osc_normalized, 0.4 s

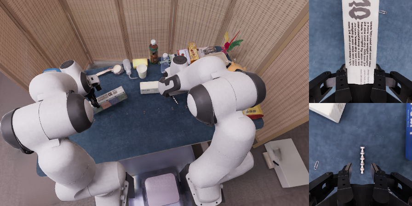R 493 -167 81, 0 -1 -100, 39 -92 1, 38. L 461 318 118, -12 -13 -98, -93 -34 16, 41. Camera -83 4 1101, 46 -3 -89, -10 -99 -2

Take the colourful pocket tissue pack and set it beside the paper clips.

[0.000, 0.000, 0.000, 0.000, 0.000, 0.000, 0.11, 0.052, 0.284, -0.064, 0.090, -0.112, -0.184, 0.99]
